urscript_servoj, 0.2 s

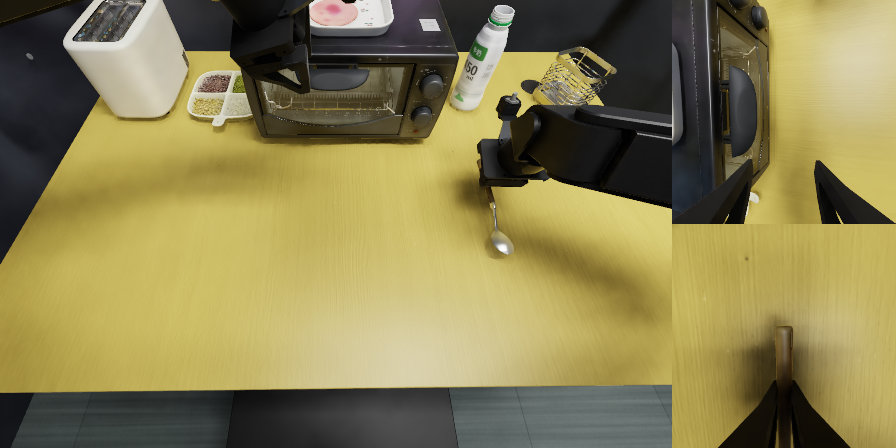R joints -62 48 87 -105 -87 -58 51, 557 -252 35, 28 0 -96, -2 -100 0, 9. L joints 86 -36 -82 100 70 -27 -68, 570 65 238, 29 -34 -90, -95 1 -31, 47. Torso joints 104. Base. Camera 217 25 462, 50 -1 -87, 0 -100 1
servoj([-1.0872, 0.8396, 1.5186, -1.8374, -1.5238, -1.0113, 0.8837]) # right
rq_move(231) # right
servoj([1.4976, -0.6255, -1.4318, 1.7452, 1.2275, -0.4740, -1.1835]) # left
rq_move(135) # left
set_torso([0.104])
set_base([0.000, 0.000, 0.0000])

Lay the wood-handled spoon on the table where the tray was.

servoj([-1.0791, 0.8380, 1.5186, -1.8344, -1.5250, -1.0068, 0.8822]) # right
rq_move(255) # right
rq_move(130) # left
set_base([0.000, 0.000, -0.0002])
